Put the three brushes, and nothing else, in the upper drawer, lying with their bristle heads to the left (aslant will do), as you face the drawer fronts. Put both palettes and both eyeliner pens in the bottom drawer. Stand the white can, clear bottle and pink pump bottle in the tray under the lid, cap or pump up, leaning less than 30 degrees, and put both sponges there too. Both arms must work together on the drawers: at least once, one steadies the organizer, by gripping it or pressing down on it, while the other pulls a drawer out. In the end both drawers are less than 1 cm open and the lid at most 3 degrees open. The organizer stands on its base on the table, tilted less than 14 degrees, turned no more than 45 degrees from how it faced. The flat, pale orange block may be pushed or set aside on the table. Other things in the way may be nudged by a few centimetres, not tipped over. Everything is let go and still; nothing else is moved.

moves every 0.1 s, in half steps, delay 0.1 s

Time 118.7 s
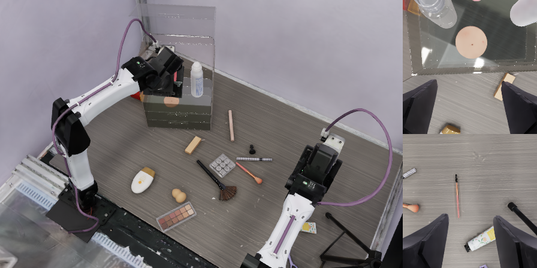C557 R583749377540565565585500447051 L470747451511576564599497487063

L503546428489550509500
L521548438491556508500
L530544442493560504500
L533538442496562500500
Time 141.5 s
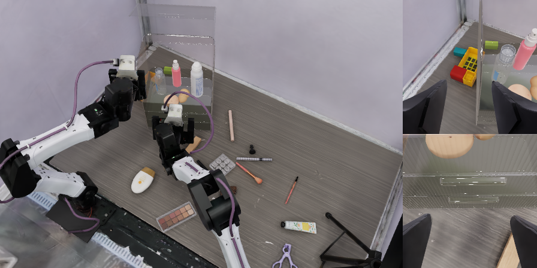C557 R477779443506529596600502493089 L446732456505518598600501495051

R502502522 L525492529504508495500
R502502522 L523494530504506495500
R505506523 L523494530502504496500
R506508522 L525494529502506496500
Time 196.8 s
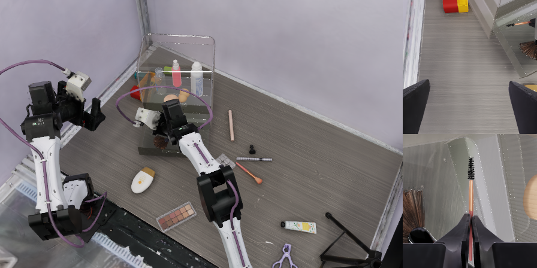C557 R469781442454563562529445578004 L417737427545551573585500448089

R489522493501494497498
R491512496
R495504499
R497500499
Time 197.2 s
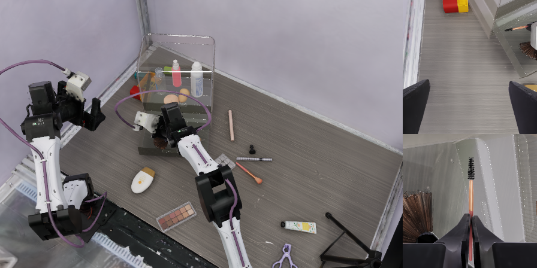C557 R467784441454564561527444578004 L417737427545551573585500448089

hold
hold
hold
hold
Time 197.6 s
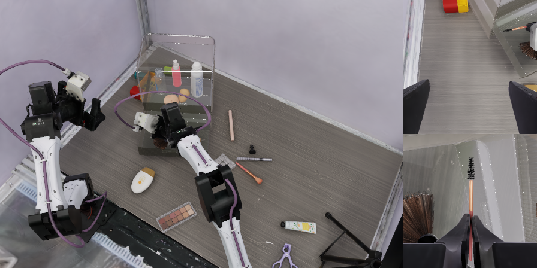C557 R467784441453564561527444578004 L417737427545551573585500448089

hold
R502498499498500501514
R502498499498500501514
R502498499498500501512
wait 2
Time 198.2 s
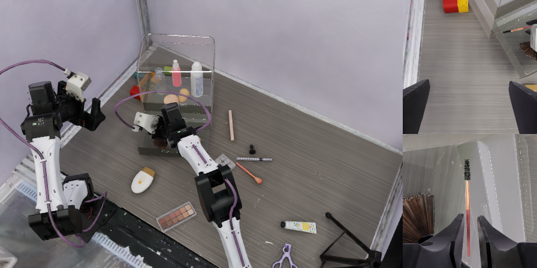C557 R467784441453564561526444579016 L417737427545551573585500448089

hold
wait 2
R503498501
R504478502
R504458502
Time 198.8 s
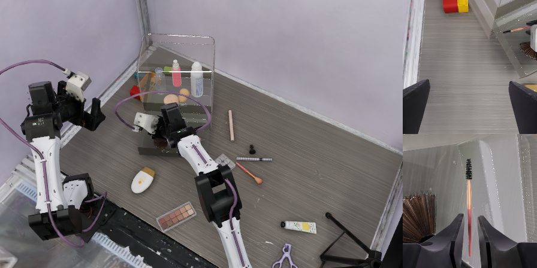C557 R467785441453564560526445579016 L417737427545551573585500448089

R501436502
R499414503
R515412493500506500500
R535414484495510499500
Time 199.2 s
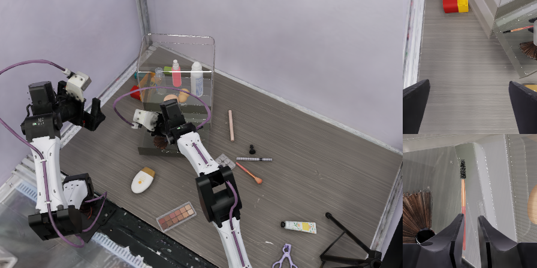C557 R467779441453565560526446580016 L417737427545551573585500448089

R558428469487516498516
R579430461483522499516
R593426460486526499512
R601426457486528499500
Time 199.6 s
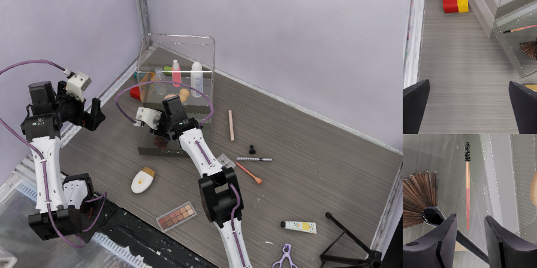C557 R474776436458573554529454584032 L417737427545551573585500448089

R600436453483528499500
R596454446477528497500
R596468442475528497500
R599474440474526495500
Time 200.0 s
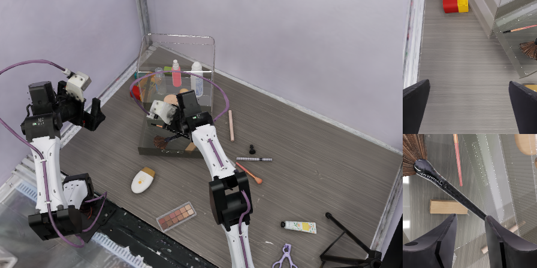C557 R487771431464578551538462584032 L417737427545551573585500448089

R597468441475526497500
R599464440475526497500
R596464439475526497500
R591462442477524497500
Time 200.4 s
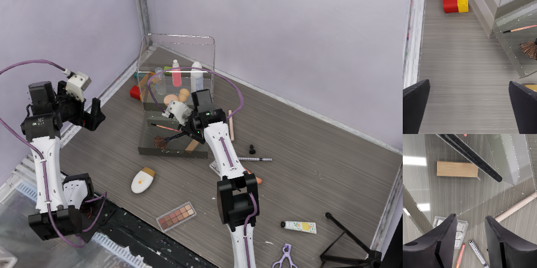C557 R501772424472586542547474585032 L417737427545551573585500448089

R589466446479524496500
R589470446478524495500
R580470451480522494500
R580484454479522492500
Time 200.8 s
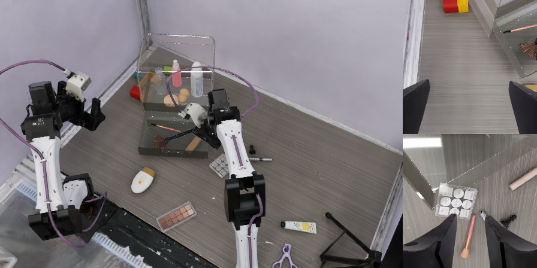C557 R514773418477592532555485582032 L417737427545551573585500448089

R578504455477522489500
R573518458476522487500
R570538462472520484500
R566556467468520482500
